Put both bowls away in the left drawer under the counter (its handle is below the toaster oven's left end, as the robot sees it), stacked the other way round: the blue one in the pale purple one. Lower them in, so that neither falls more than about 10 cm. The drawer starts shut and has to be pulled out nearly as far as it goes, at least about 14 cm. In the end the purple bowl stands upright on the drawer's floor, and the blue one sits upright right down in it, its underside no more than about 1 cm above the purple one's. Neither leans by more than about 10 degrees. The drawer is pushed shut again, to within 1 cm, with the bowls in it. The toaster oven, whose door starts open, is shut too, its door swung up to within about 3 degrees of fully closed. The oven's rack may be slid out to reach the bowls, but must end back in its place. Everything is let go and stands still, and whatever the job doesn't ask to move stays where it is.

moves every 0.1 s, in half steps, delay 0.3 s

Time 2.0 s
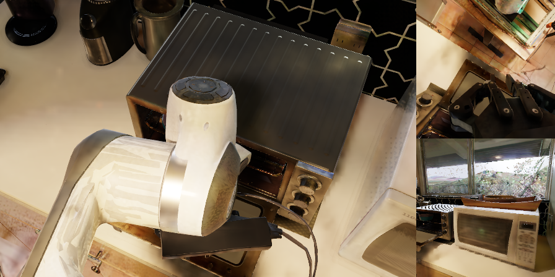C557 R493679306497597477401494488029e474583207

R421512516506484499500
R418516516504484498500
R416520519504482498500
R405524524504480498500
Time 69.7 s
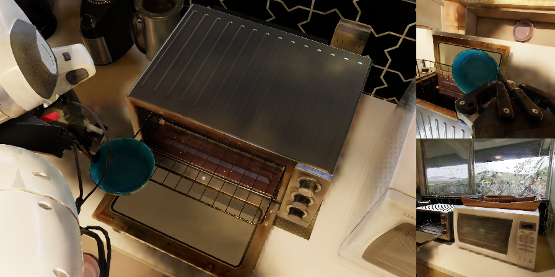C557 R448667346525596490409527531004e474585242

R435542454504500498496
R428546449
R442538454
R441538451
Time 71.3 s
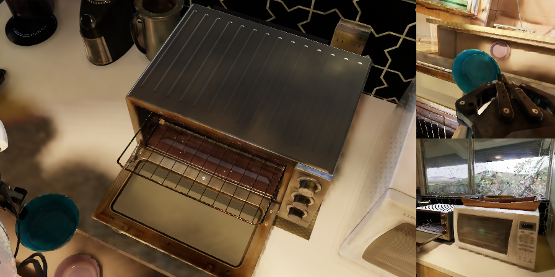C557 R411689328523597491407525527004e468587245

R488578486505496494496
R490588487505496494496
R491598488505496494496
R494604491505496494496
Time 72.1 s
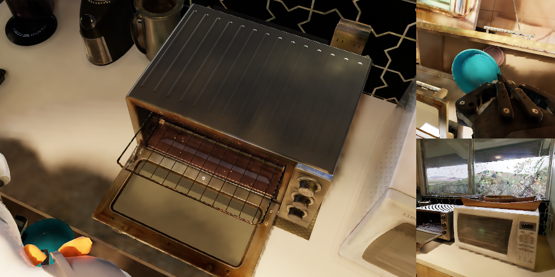C557 R404713325523597491407524527004e464592255

R504600495505494494496
R504600495505492494496
R502596494505492494496
R502596494505492494496
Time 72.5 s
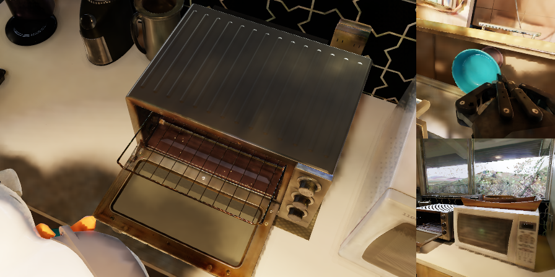C557 R404728325523597491406524526004e462597263

R502596494505492494496
R500592497505492494496
R498590499504494495496
R496580502505496496496
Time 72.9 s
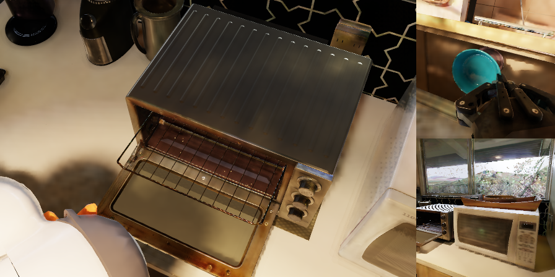C557 R404742324524597491406526523004e459603270

R495570504505496496496
R495548504505496496496
R495538504505496496496
R494530505505496496496
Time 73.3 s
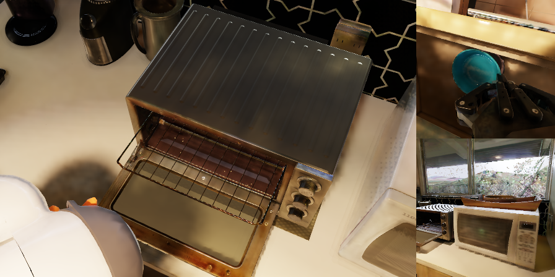C557 R405756323525596491406527521004e457609276

R495528504507496498496
R495526504507498498496
R496524502507498498496
R496522502505496496496
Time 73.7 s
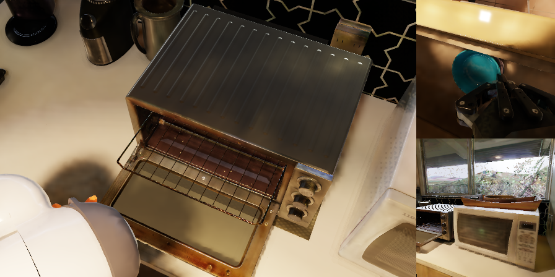C557 R405762324526596491406527521004e455614279

R496520502505496496496
R494520501505496496496
R494514501507496498496
R494508501507496498496
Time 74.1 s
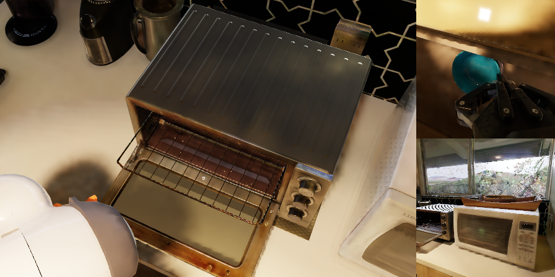C557 R405766324525596491406527521004e454616281

R496504502507496498496
R497500500505496496496
R497498500505496496496
R497498500505496496496
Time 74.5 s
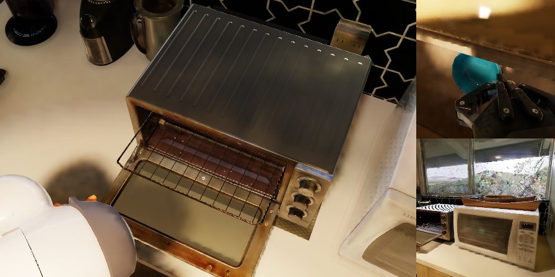C557 R405768324526596491406527521004e453618282

R498498499505498496496
hold
hold
hold
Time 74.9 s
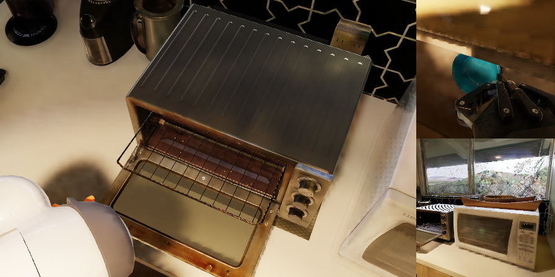C557 R404768324526596492406527521004e452618281

R503496502
R502496501
hold
hold
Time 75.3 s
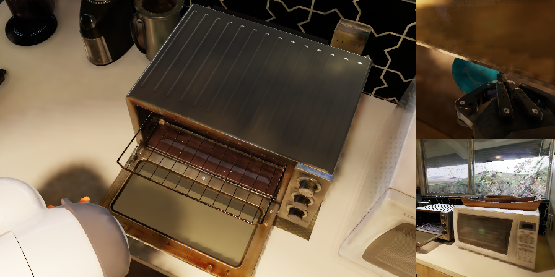C557 R404768324527596494406528521004e451618281

hold
R501496498499500502517
R501496498499500502517
R501498498499500502516
R502500497499500502506
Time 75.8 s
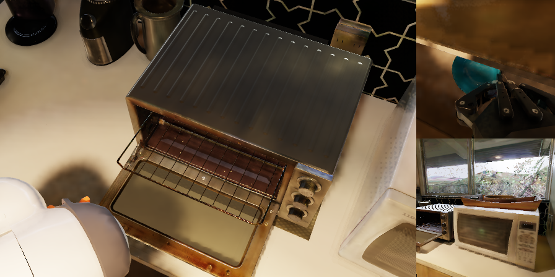C557 R404768324527596494406528521004e451618281

R501500496
R501502496
R502502494
R502502494
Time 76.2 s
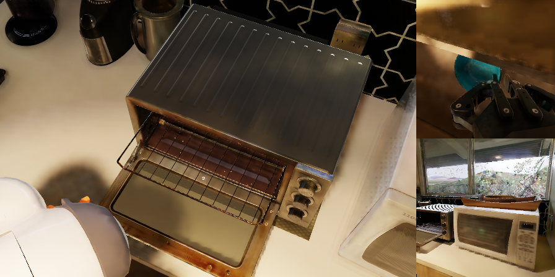C557 R404768325527596494406528521021e452617281

R502500494
R502500497
hold
R500480497
R497460498
R497424498500504503500
R501394496499510504500
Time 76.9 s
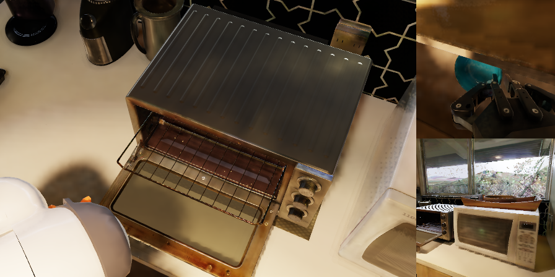C557 R405768324527596494406528521021e452617281

R506368492499516504500
R513352490499518504500
R515346486500520503500
R515346484499520502500
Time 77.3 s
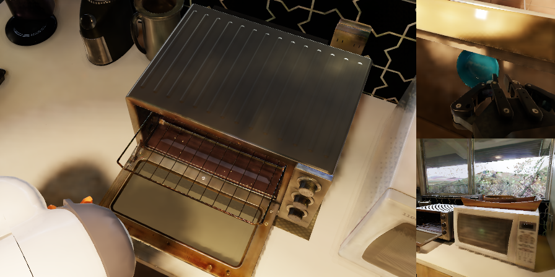C557 R402760325523597495406524525021e454612277

R514390481497514500500
R513434482496508499500
R512474481494502498500
R509496484492500497500
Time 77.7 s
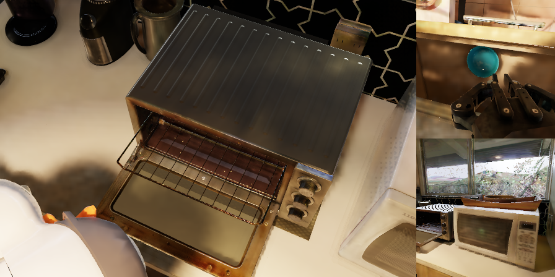C557 R402739326519598494408519535021e460601268

R505502486492500497500
R503500490494500498500
R499500494
R497498498
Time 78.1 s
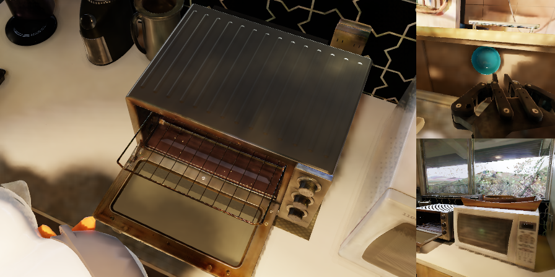C557 R404733325518598494409519537021e462597263

hold
R496498502
R496498505
R496500505
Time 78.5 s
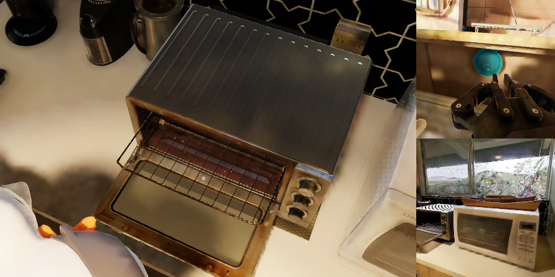C557 R404733324519598492409521536021e462597263

R496500505
R498502503
hold
hold
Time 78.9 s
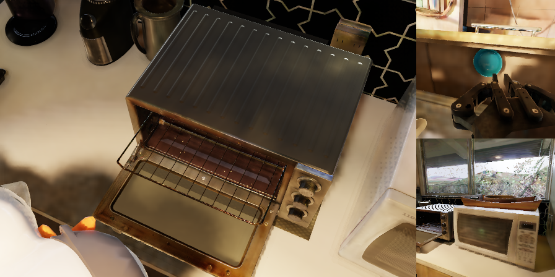C557 R404733324519598492409521536021e462597263

hold
hold
hold
hold
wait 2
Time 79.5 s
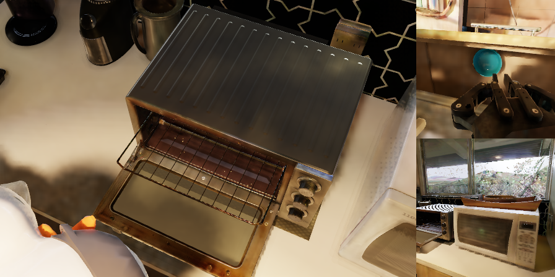C557 R404733324519598492409521536021e462597263

R490472480515504494479
R479446457527506488479
R470446433535504484483
R470454410539500482493
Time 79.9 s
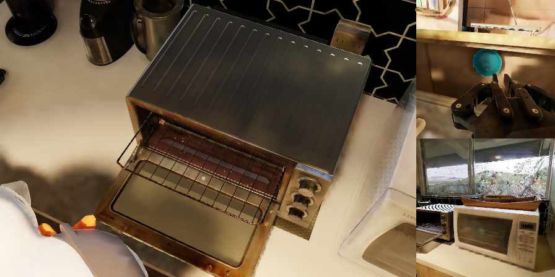C557 R404733324519598492409521536019e462597263

R475470399539498482500
R493482420532498487500
R495496426531498488500
R495506429532496487500
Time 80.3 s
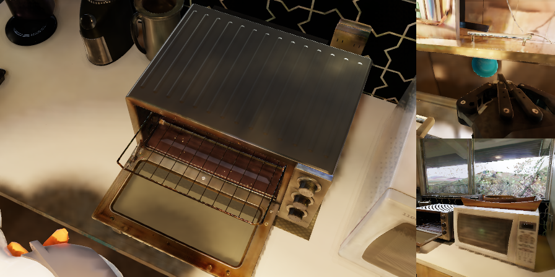C557 R396728316524597503411521539000e459594257

R489512424535496486500
R492538437527496490500
R495564456519498494500
R502588477511500498500
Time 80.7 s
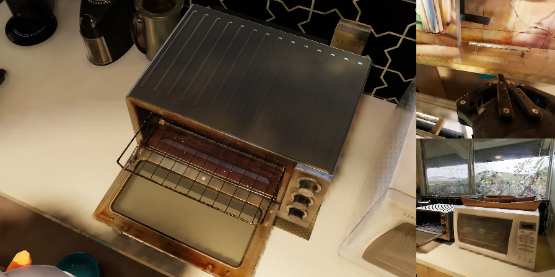C557 R392728304530594516411522540000e456592251

R505580494507502500500
R512574521
R514562545505500504500
R519540572505498506500
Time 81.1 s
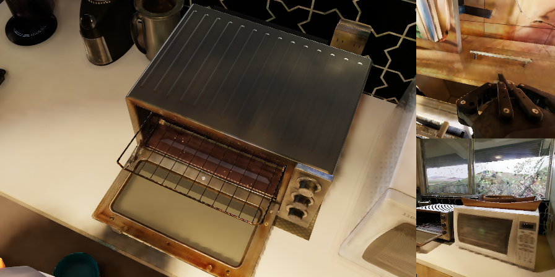C557 R392735297535591524412523540000e452594252

R522526584505498506500
R515514564504498508500
R525506581505496504500
R534504595505496504500
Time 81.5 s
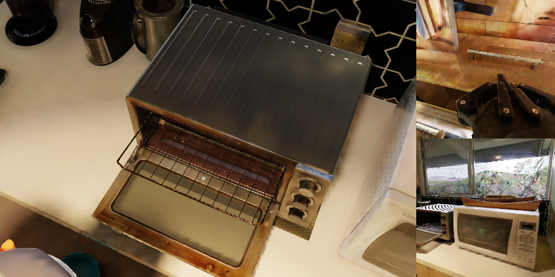C557 R395743302536590523412524542000e450598257

R538502606505494504500
R542502614505494504500
R546504619505494504500
R544504618505494504500
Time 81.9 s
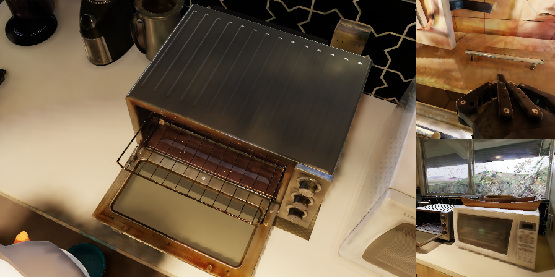C557 R398744310536591523413523543000e451599260

R542502611505494504500
R534502598505494504500
R528504583505494504500
R518504566505494504500
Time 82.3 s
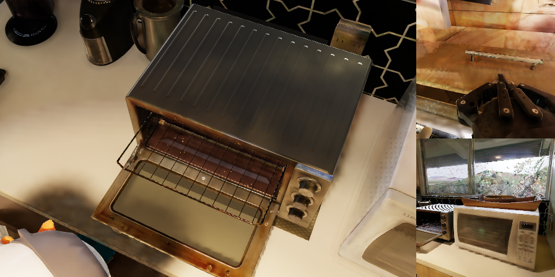C557 R405744323535591523413523543000e453600264

R512506554505492504500
R508506543504492505500
R504506538504492505500
R504506535504492505500
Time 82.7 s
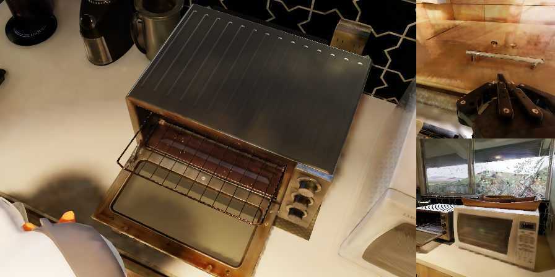C557 R410744334536590523413523544000e455602267

R504504535504494505500
R504504535505494504500
R504504538505494504500
R505504536505494504500
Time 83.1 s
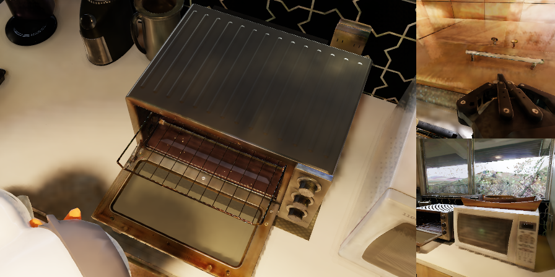C557 R412744337536591523413523543000e456603268

R503504532505494504500
R501504528505494504500
R499504524504494505500
R499504522504492505500
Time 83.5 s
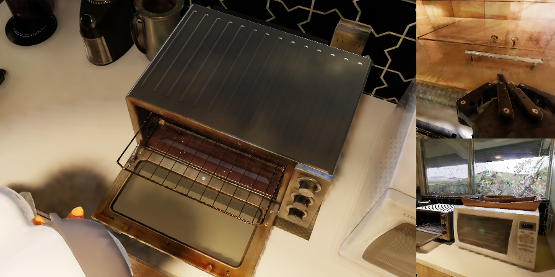C557 R413744339536591523413523543000e456603269

R497504520504492505500
R498504519505494504500
R500502517505494504500
R504500515
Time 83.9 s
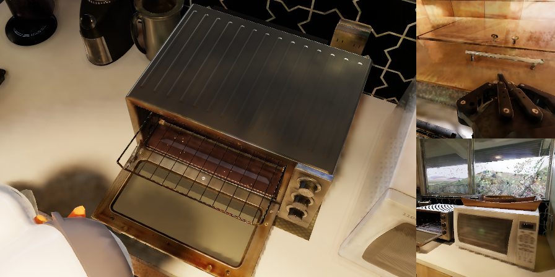C557 R413744340535591523413523543000e456603269

R505498514
R506498515
R508496513
R502456487
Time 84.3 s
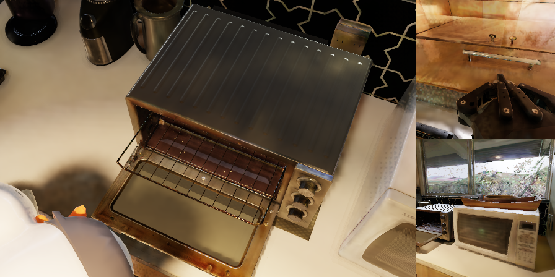C557 R412745341534591524412522541000e456604270

R496414462
R498372439
R505342416
R515372414
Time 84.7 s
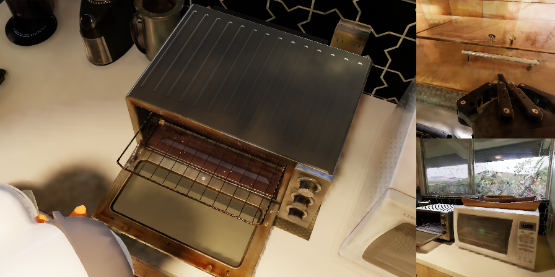C557 R411744341533591525411521541000e456603269

R551378415501502496500
R583386422504502495500
R611386431505504496500
R594414438
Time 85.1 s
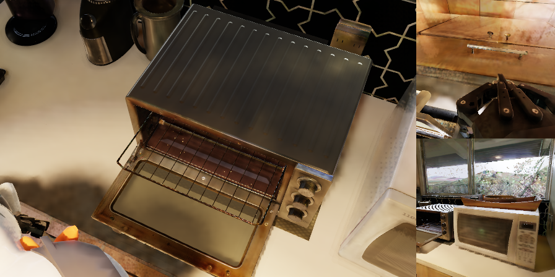C557 R409726338531591528410518540000e460594258

R603410439504502498500
R607410440506502499500
R617400443506502502500
R619410451508502503500
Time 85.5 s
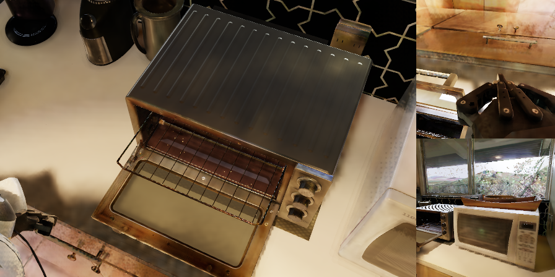C557 R420711335532589532411517541000e468587242

R612424457508500503500
R603444459505500504500
R574470461
R572486474
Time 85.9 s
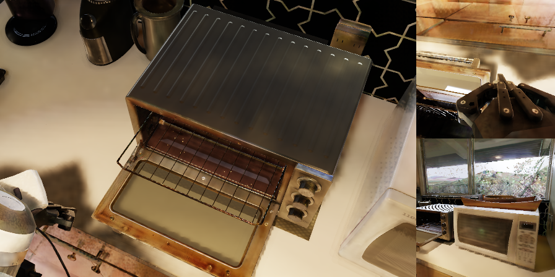C557 R435697333533588535411516543000e474583226

R575498483
R585504493
R569506491
R570508497
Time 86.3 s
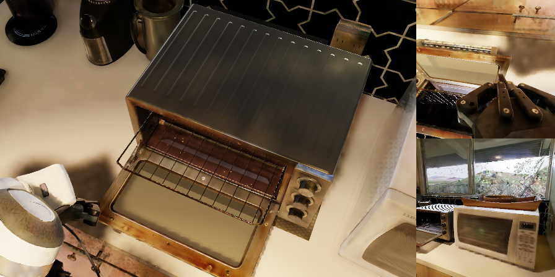C557 R447690333533586538411515543000e479582215

R570508503
R578510509
R566510505
R554512521
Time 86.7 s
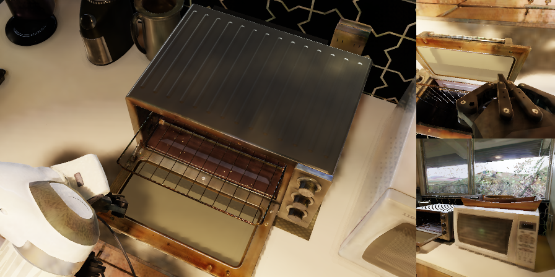C557 R459689336532587537411515543000e481582213

R541514538
R533516547
R531516566
R529518579
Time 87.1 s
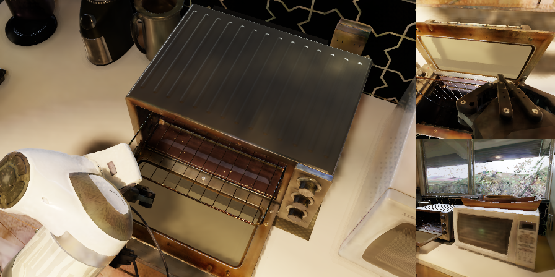C557 R470688341532587537411514544000e482582214

R524516578
R523516580
R519516574
R517514568
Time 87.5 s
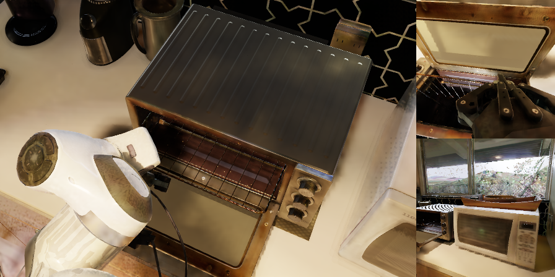C557 R476688349532587537411514544000e481582221

R511514558
R504512538
R500512530
R496510525
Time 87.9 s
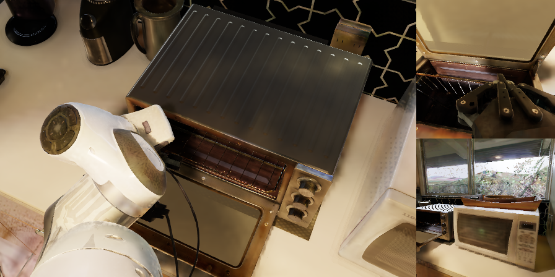C557 R481689360532587537411514544000e481583231

R496508522
R497508520
R496508519
R496510519
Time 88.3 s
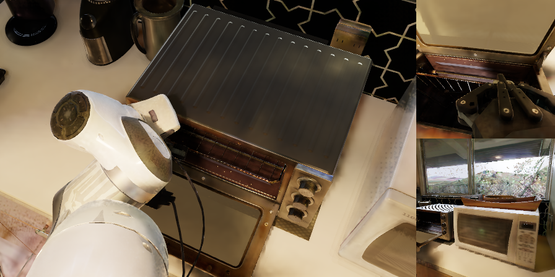C557 R483690365532587537411515543000e481584236

R496510519
R495508516
R494504515
R492500514
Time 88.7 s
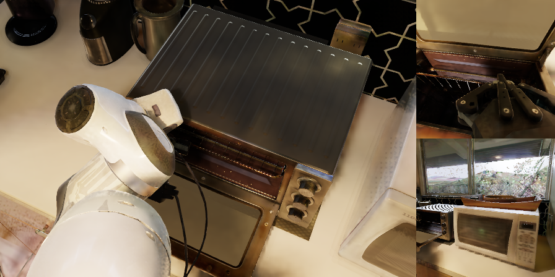C557 R484690367533587536411515543000e481584238

R492498511
R492496511
R492496511
R490496510
